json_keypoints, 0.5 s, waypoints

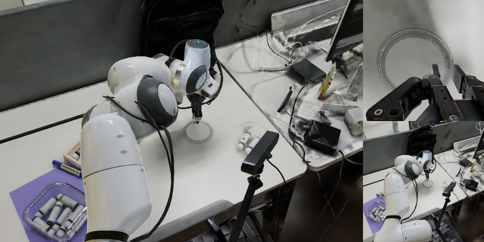R 583 -435 35, -3 1 -100, 94 -34 -3, 20. Camera -171 6 1002, 59 -30 -75, -44 -90 0
{"arm": {"points": [587.4, -435.7, 155.4, 564.5, -427.9, 36.1, 602.4, -441.9, 34.8]}}

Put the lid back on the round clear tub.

{"arm": {"points": [594.8, -441.5, 139.0, 575.4, -434.5, 19.0, 613.7, -448.7, 19.0]}}
